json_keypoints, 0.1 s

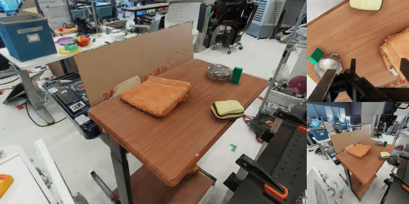R 537 21 191, 13 -6 -99, 40 91 0, 71. Camera 287 476 343, 61 -54 -58, -66 -75 -1
{"arm": {"points": [521.4, 28.5, 309.3, 518.2, -20.5, 190.7, 555.1, 62.9, 190.3]}}

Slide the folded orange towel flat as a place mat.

{"arm": {"points": [560.0, 54.6, 297.3, 548.5, 11.1, 177.9, 591.3, 86.1, 177.7]}}
